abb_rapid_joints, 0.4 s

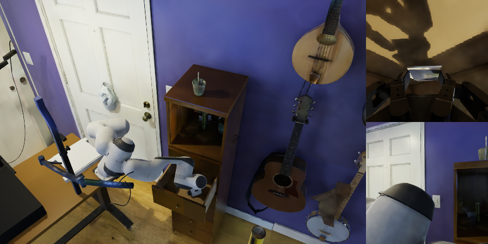R joints 51 -71 -123 -107 -32 113 17, 436 219 -626, -60 30 -74, -46 -89 1, 49. Camera 1174 -675 858, -49 58 -64, 77 64 -1
MoveAbsJ [50.9,-71.0,-122.6,-106.7,-31.8,112.8,17.1], vmax, fine, tool0;
g_MoveTo 48.6;

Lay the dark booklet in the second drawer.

MoveAbsJ [52.0,-72.4,-124.2,-105.4,-32.3,113.7,16.4], vmax, fine, tool0;
g_MoveTo 8.7;
